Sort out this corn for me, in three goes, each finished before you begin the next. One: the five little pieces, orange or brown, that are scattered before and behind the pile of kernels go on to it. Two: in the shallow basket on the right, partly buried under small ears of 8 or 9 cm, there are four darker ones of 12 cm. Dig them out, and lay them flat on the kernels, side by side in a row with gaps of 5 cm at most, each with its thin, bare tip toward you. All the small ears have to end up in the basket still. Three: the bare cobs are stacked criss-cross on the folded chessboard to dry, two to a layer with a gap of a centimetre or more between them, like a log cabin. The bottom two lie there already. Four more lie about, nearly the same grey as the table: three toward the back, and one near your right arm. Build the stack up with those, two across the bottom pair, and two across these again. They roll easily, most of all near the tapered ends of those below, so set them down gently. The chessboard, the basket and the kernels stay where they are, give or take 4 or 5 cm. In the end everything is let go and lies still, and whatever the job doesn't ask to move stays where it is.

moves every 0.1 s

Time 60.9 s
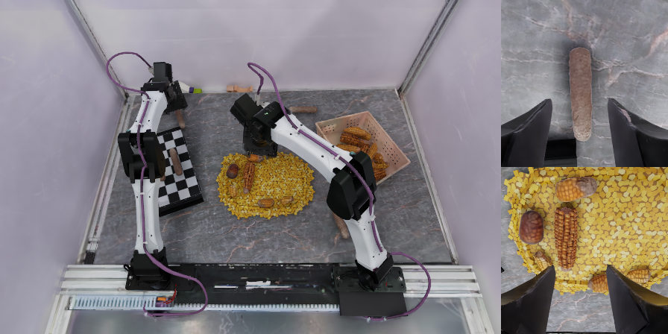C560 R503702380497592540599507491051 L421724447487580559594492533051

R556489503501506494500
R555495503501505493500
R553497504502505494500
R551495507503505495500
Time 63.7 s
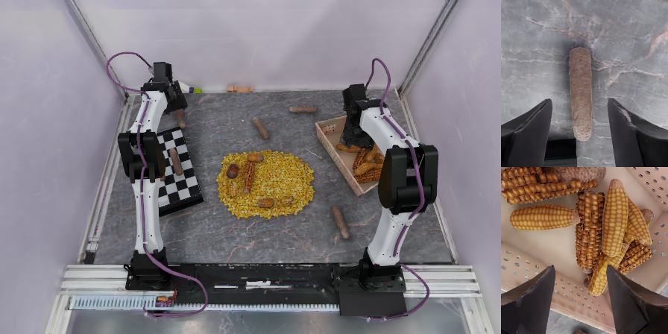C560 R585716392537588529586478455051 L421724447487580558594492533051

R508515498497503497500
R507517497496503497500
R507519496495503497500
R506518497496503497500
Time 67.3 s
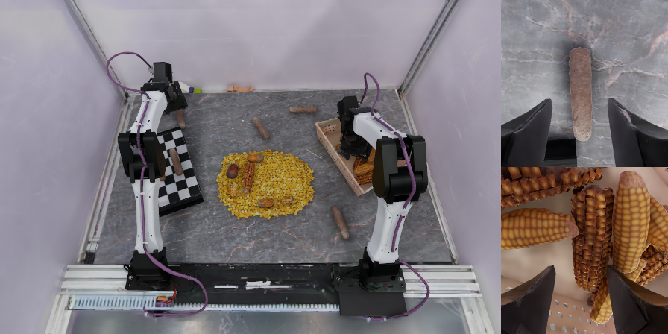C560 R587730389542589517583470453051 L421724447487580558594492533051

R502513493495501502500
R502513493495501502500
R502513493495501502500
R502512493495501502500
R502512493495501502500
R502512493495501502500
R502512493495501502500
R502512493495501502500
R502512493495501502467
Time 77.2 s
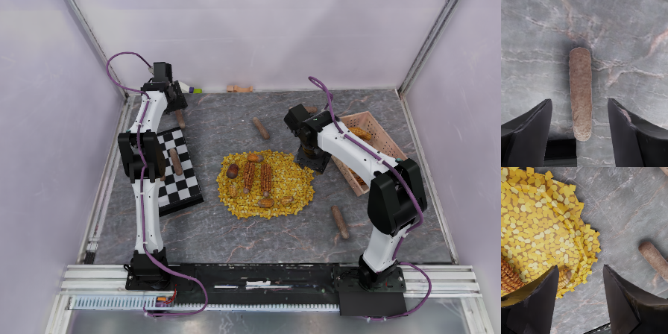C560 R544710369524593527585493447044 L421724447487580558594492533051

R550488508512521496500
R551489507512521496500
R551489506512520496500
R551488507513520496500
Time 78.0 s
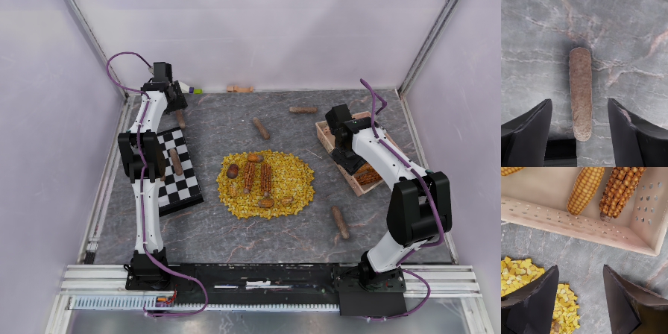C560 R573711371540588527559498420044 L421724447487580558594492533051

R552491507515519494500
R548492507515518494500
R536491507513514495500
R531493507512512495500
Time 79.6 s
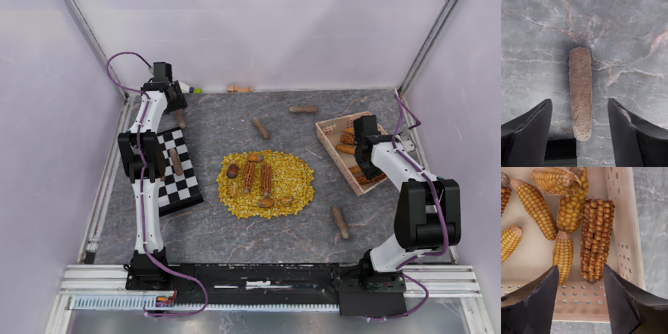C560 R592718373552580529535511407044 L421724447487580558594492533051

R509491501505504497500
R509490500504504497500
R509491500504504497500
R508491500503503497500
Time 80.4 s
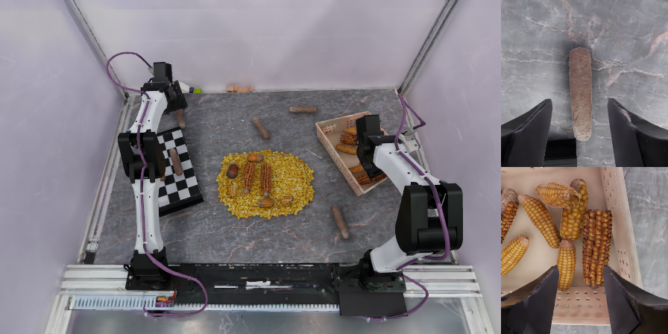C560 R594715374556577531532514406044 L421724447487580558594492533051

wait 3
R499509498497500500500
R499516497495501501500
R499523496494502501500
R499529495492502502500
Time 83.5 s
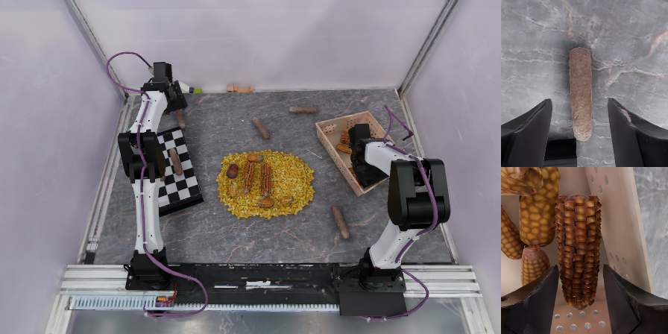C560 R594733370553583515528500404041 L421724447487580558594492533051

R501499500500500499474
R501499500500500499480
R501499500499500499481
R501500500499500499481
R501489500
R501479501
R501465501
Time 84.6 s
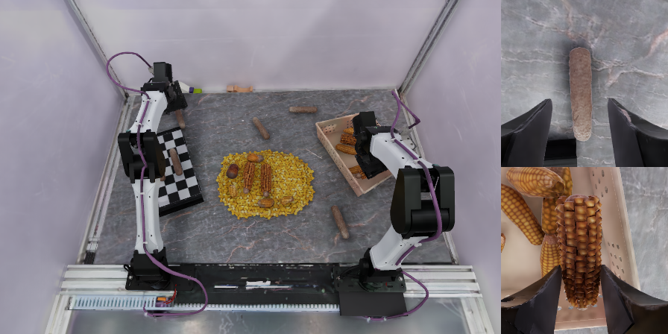C560 R593721372553583516530500405038 L421724447487580558594492533051

R480451497496480505490
R469460495495479505490
R462467494495478504490
R453474495496477504490
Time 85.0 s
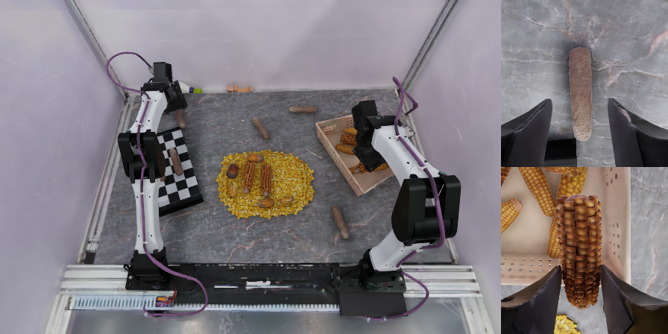C560 R586709372546586521547497412038 L421724447487580558594492533051

R451478496498477504490
R451482498499478505490
R451485499500478505490
R450487500501478505490
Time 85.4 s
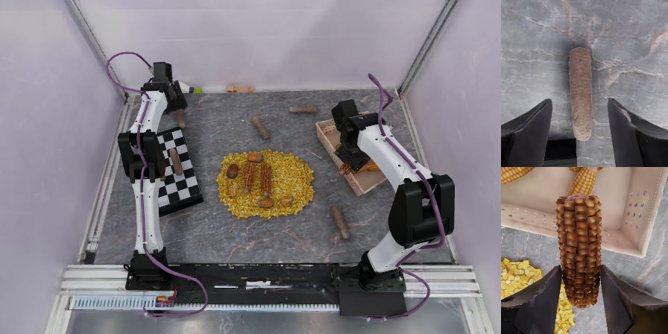C560 R572707371538588527563496423038 L421724447487580558594492533051

R450489501502478504490
R450490502502478504490
R450491504503479504490
R449492506504479503490
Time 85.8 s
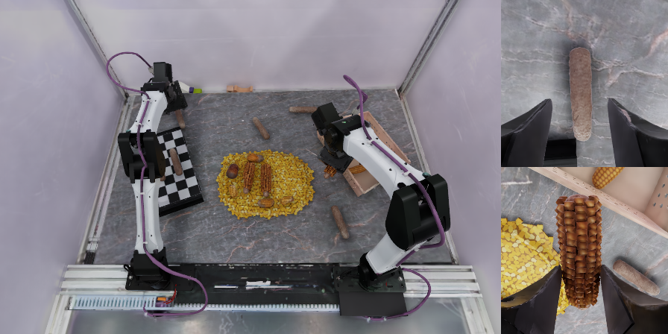C560 R560706370532589532576497435038 L421724447487580558594492533051

R448494507504479503490
R447497507504478503490
R447497508504478503490
R447498508505478502490
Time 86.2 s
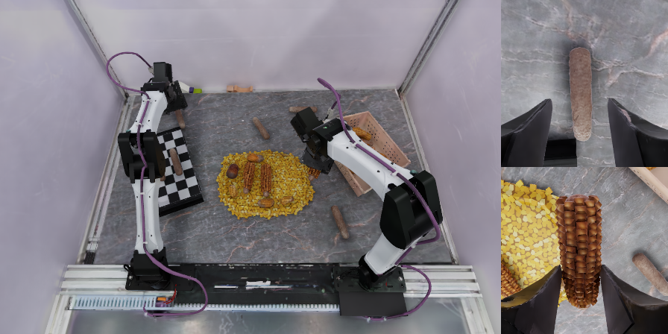C560 R545707370523589539588498452038 L421724447487580558594492533051

R446499508505478502490
R447504508506479502490
R449507508506479502490
R453514509507479502490
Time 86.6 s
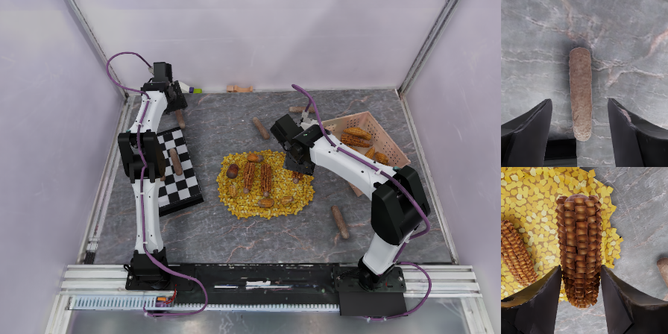C560 R533709370517588544594498467038 L421724447487580558594492533051

R457520509508479502490
R465527508508480501490
R474530506507481500490
R480521507506485501490
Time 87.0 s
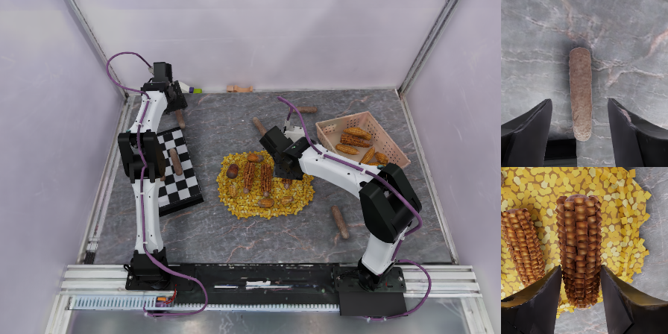C560 R524719370509586550599498485038 L421724447487580558594492533051

R483515508506487502490
R484511508506488502490
R486513506506488502490
R487510503504490502490
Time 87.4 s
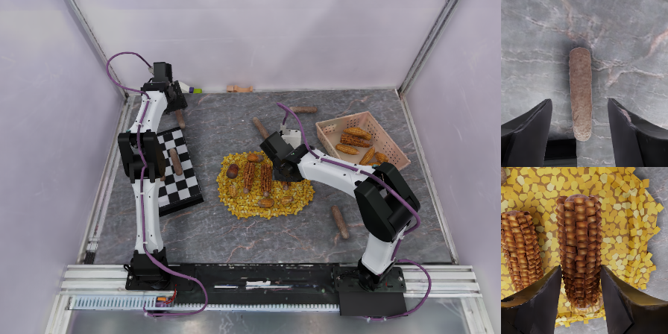C560 R523723371506585553600498492038 L421724447487580558594492533051

R487509503503492502490
R487506504503493502490
R488508503503494502490
R489509500502494502490
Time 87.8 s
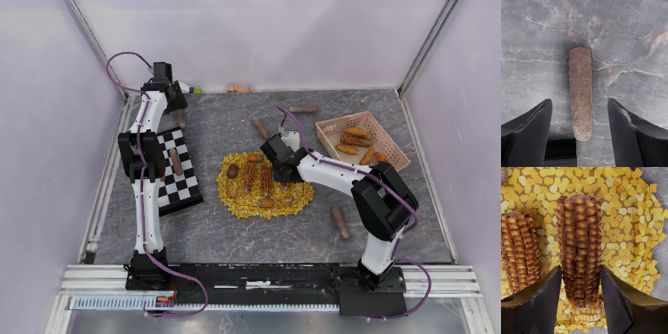C560 R523725372505584554600498494038 L421724447487580558594492533051

R490509500502495502490
R489508500502495502490
R489506501502495502490
R490504501502495502490
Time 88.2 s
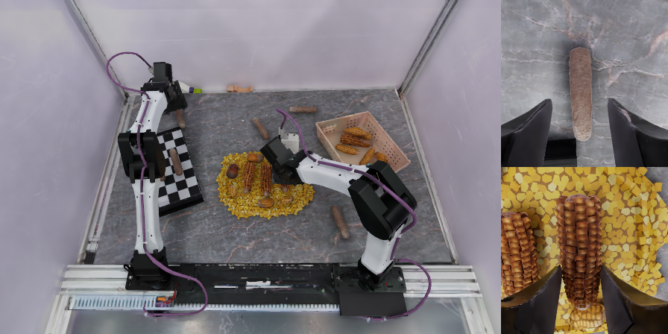C560 R523728372504584555600498494038 L421724447487580558594492533051

R490502500502495502490
R490500500501495502490
R490500500501495502490
R490499500501495502490
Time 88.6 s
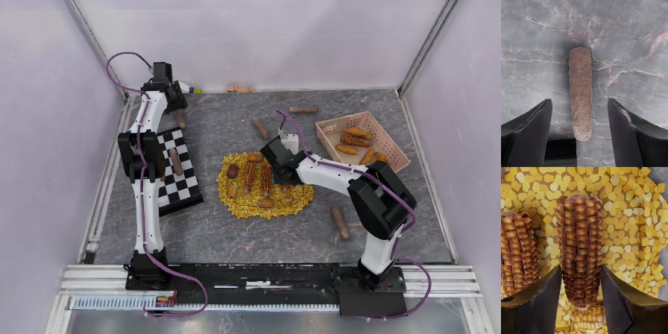C560 R522728372503583555600499496038 L421724447487580558594492533051

R491499500501496501490
R494500500
R498500500
hold
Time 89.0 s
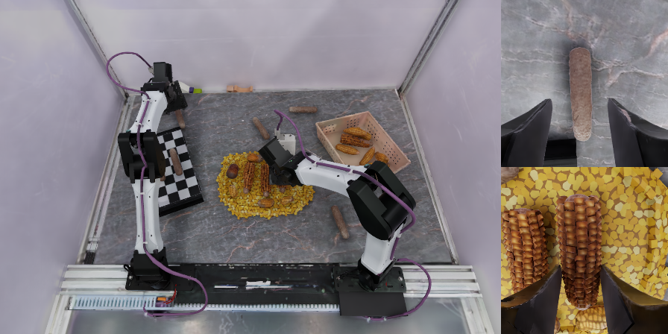C560 R520728372501583556600500499038 L421724447487580558594492533051

hold
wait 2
R501504500
R501508500
R501510500
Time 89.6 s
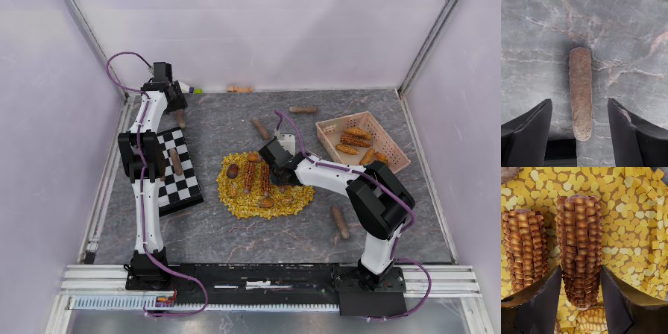C560 R520729372500583556600500500038 L421724447487580558594492533051

R501511500
R501506501501501501514
R500502501501501501513
R500500501501501501512
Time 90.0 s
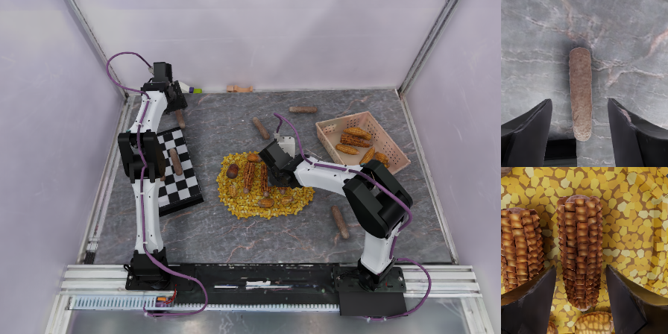C560 R520731372500583556600500500050 L421724447487580558594492533051

hold
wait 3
R502488500
R502477500
R502463500
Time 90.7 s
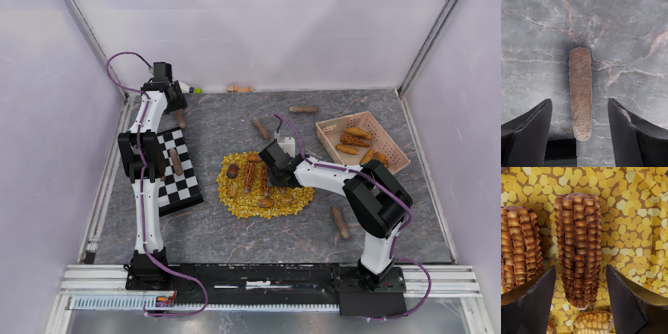C560 R520731371502584554600498500050 L421724447487580558594492533051

R500448502
R500436505501496501500
R503434504500491499500
R512441505497487496500
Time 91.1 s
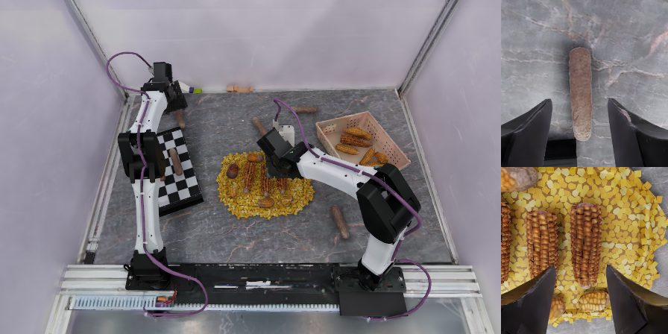C560 R518716373498583556600499504050 L421724447487580558594492533051

R521449505495484494500
R532460510495483493500
R537466512495481493500
R538473515496479494500
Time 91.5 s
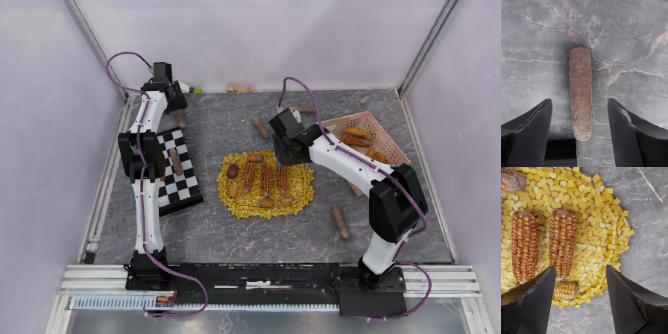C560 R527708378497586551599494516050 L421724447487580558594492533051

R537477518496478495500
R535482520497477496500
R534486521498477497500
R533491522498477497500
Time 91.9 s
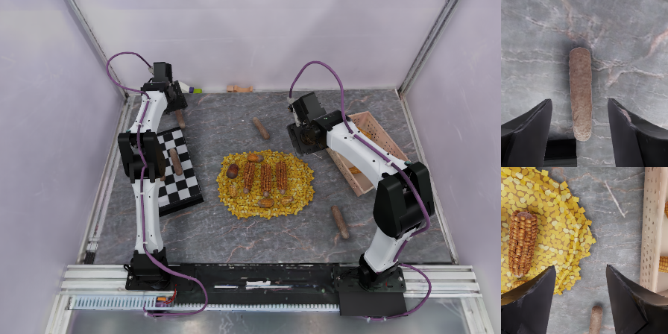C560 R540705385493588547594490532050 L421724447487580558594492533051

R532495523498476497500
R532498524498476497500
R531501525498476497500
R531502524498476497500
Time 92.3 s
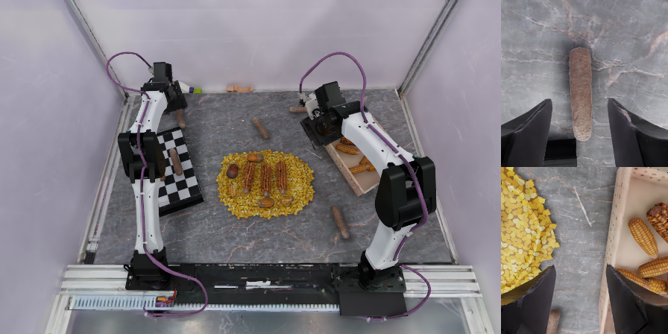C560 R551705391490589544588488546050 L421724447487580558594492533051

R531500524498476498500
R531500524498476498500
R531500524498476498500
R531501523499476499500
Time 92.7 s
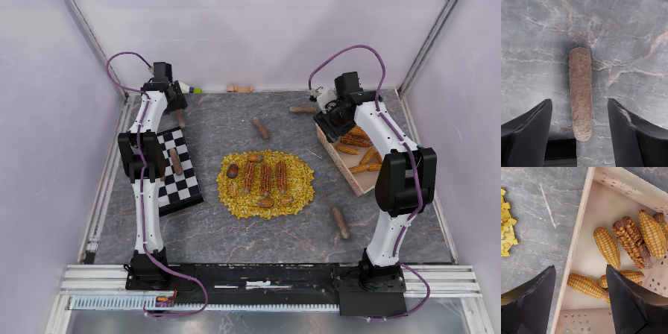C560 R564707401485590540577485562050 L421724447487580558594492533051

R531502522499475499500
R531502521499475500500
R531502522499476500500
R530503521499476501500
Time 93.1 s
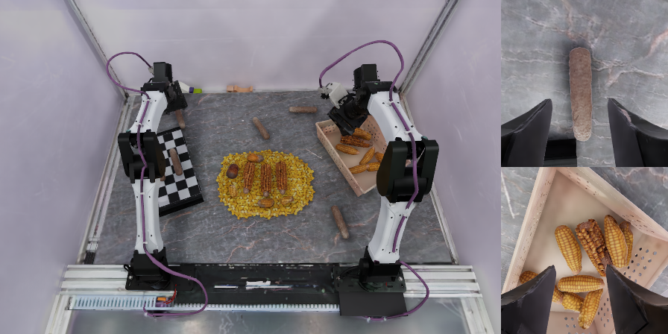C560 R576709409481591537564483575050 L421724447487580558594492533051

R527505518498477501500
R518504510498481502500
R513506506498483502500
R508506503498485503500
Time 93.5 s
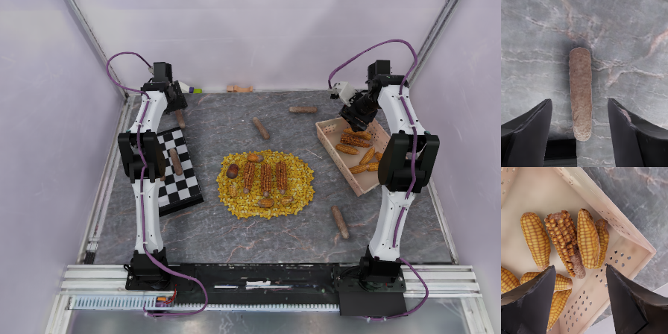C560 R585712414477592532551483584050 L421724447487580558594492533051

R507504506499486503500
R507505506499488504500
R505504502499491504500
R502504500499492504500
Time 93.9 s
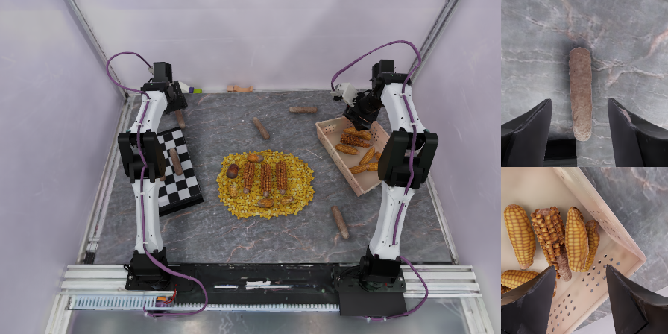C560 R588714417475592530544483588050 L421724447487580558594492533051

R498504498499493504500
R496505499499493504500
R497506499499494504500
R497508499499494504500
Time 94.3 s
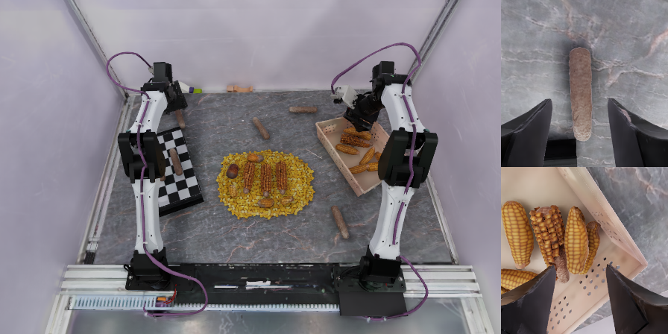C560 R588716417474592529539483590050 L421724447487580558594492533051

R498506499499495504500
R498504499500496505500
R497503499499497505500
R497502499499498505500
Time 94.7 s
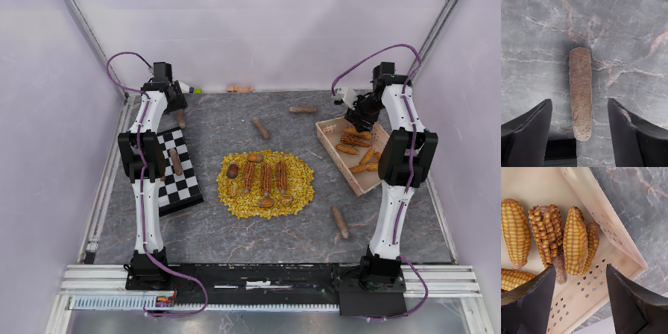C560 R589717417473592528537483591050 L421724447487580558594492533051

R496502498499499504500
R496501498499499504500
R497500498500499504500
R498500498499499503500
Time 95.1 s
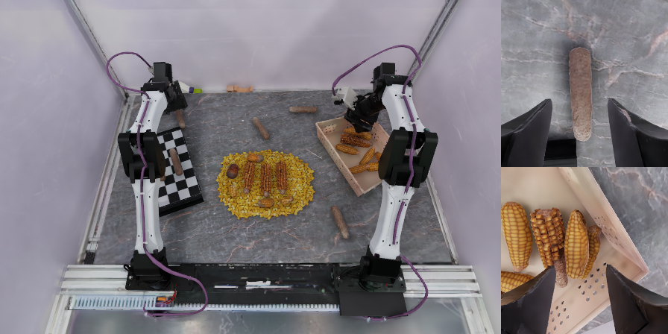C560 R588717417471592528536484592050 L421724447487580558594492533051

R499500498
R499501498
hold
R499498501
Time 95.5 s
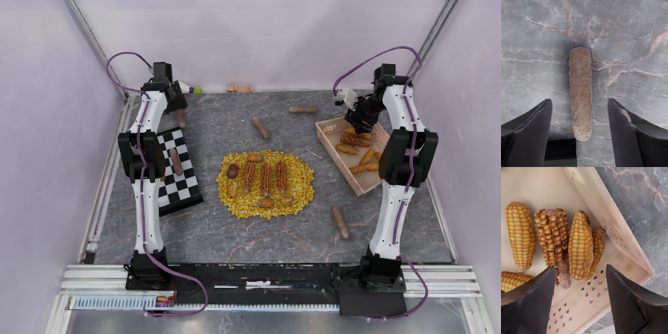C560 R588718416469591526536486592050 L421724447487580558594492533051

R499497502
R500497502
hold
hold
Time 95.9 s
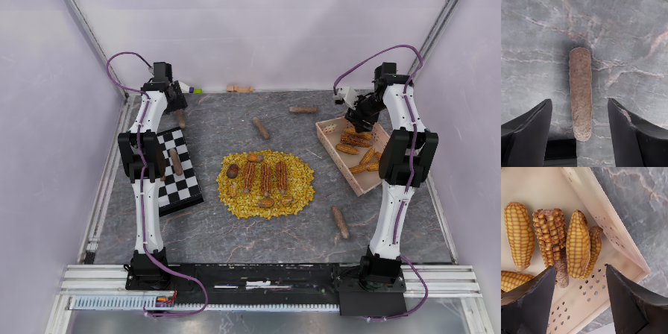C560 R588717417469591527536485592050 L421724447487580558594492533051

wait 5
R502508500
R503514500498500500500
R503515500
R504519499497500500500
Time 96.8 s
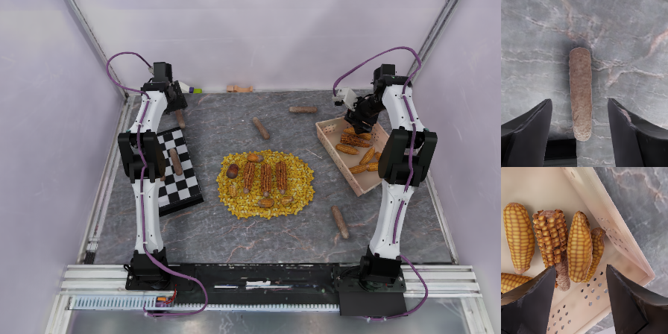C560 R588720416469592525536487592050 L421724447487580558594492533051

R504517500
R505514501499499500500
R506512501499500500500
R506514500
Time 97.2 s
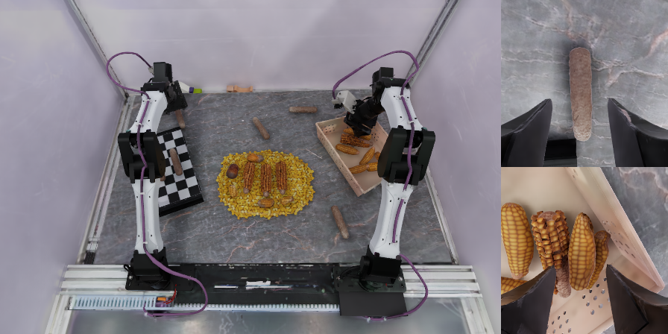C560 R588723416469592523536489593050 L421724447487580558594492533051

R505513501499500500500
R505511501499500500500
R504509501
R504508501
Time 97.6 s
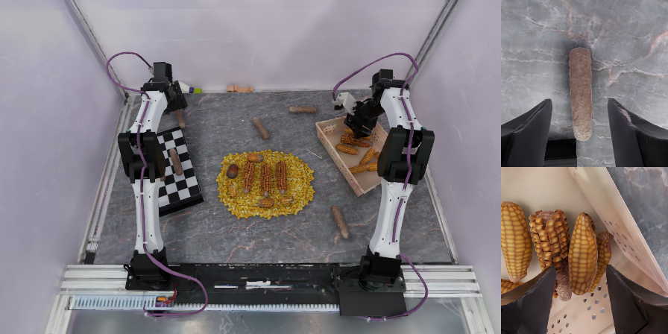C560 R589726416468592522536490593050 L421724447487580558594492533051

R504508501
R504507501
R504507501
R504507501
R504507501
R504507501
